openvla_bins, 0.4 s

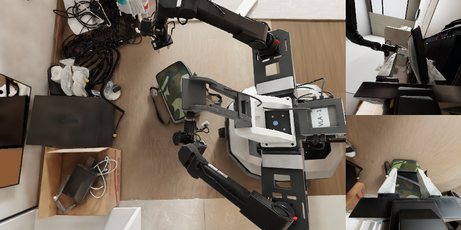R -53 -356 1029, -1 19 98, 92 -39 8, 49. L 95 -46 993, 9 -99 9, 15 11 98, 60. Camera 1193, 0 -18 -98

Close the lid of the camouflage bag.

128 128 128 128 128 128 125 142 126 153 118 106 131 151
